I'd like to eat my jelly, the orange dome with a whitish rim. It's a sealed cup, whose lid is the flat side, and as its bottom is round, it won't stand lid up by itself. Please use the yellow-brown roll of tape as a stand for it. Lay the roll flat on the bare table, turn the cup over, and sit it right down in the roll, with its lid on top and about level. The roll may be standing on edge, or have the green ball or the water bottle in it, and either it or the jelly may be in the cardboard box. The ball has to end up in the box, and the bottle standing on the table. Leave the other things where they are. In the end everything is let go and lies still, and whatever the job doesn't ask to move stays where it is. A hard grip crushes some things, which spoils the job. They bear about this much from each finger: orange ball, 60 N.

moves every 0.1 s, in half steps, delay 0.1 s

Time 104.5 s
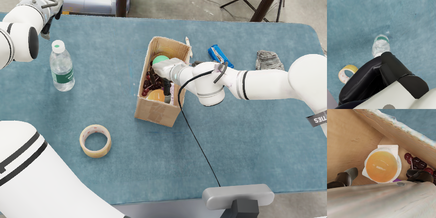C562 R530698364488592464462530588091e583596316 L454647377500600500524500597059e460556286

R500522494
R500516496
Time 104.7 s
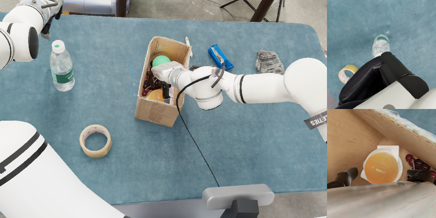C562 R529700363488592464462530588091e583597316 L454647377500600500524500597059e460556286

R498508498500500500460
R500504500500500500460
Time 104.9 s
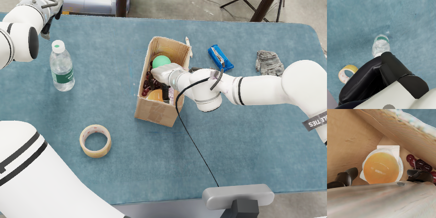C562 R530702363488592464462530588091e583599316 L454647377500600500524500597059e460556286

R500500500500500500460
R500500500500500500460
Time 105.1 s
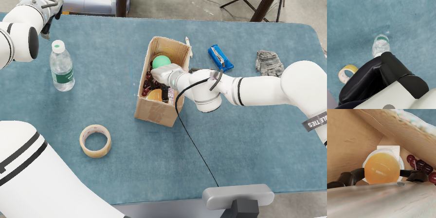C562 R529702363488592464462530588059e583599316 L454647377500600500524500597059e460556286

R500500500500500500460
R500500500500500500460
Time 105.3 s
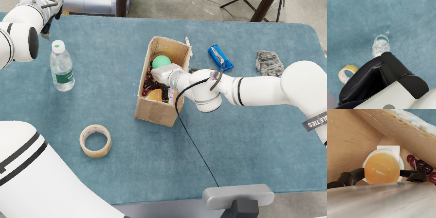C562 R529702363488592464462530588059e583599316 L454647377500600500524500597059e460556286

R500484500
R500466500
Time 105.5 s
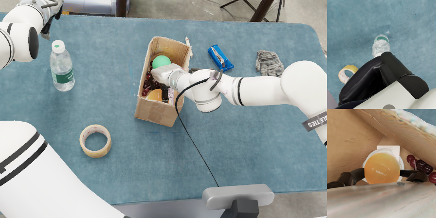C562 R529702363488592464462530588059e583599316 L454647377500600500524500597059e460556286

R500436504
R498416506
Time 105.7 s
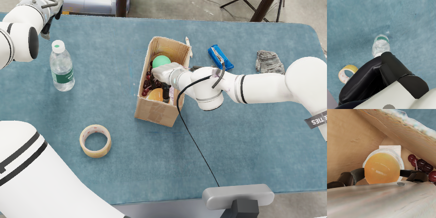C562 R530698362489592463462531587059e584595316 L454647377500600500524500597059e460556286

R496406506
R496406504
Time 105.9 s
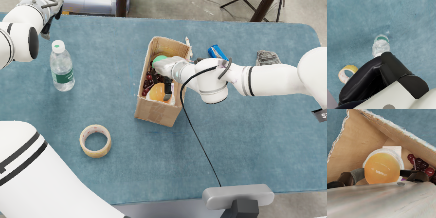C562 R530690362489592463462530587059e585589317 L454647377500600500524500597059e460556286

R496408502
R498408504
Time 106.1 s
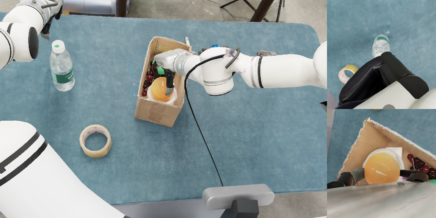C562 R530681362489592463462530587059e587583316 L454647377500600500524500597059e460556286

R496408502
R496406502
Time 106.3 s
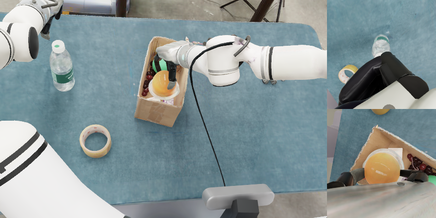C562 R530673362489592463462530587059e589577316 L454647377500600500524500597059e460556286

R496442502
R496478502
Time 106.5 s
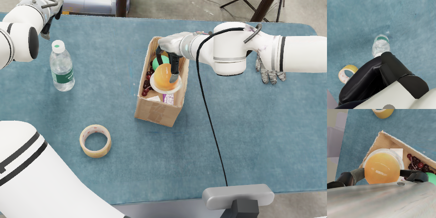C562 R530666362489592463462530587059e590573315 L454647377500600500524500597059e460556286

hold
hold
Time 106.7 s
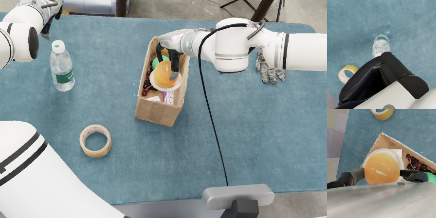C562 R530663363488592464462530588059e590571314 L454647377500600500524500597059e459556286

hold
R488492473487508507490 L516500481506504497507
R476486448477516516490 L531498464513510491507
R471482441472520522490 L532496454515512489510
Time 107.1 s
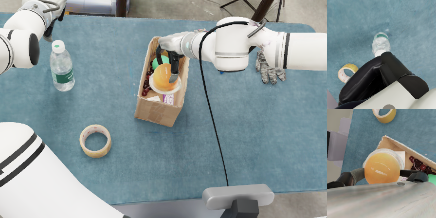C562 R528663359484590459464534587059e591571314 L457648375503600502527497596061e458556284

R476484444472520522490 L527492458517512491508
R478486446472522522490 L530496456515512491510
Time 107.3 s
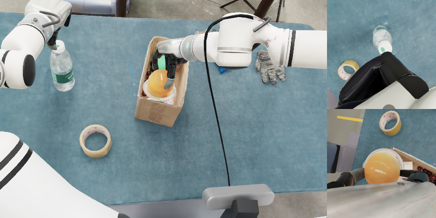C562 R525661353474583451468540586059e593570315 L461648370507599507531491595065e454557280

R478486446472520520490 L532498456515512491508
R480488450470518520490 L532498456515512491510
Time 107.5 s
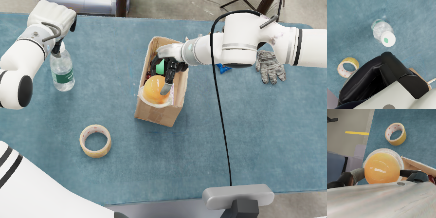C562 R523660347464576446471546584059e595570315 L464648365511599512535485593069e452558277

R482488452470520522490 L534498457515512489508
R483490457470520522490 L534500457515512489510
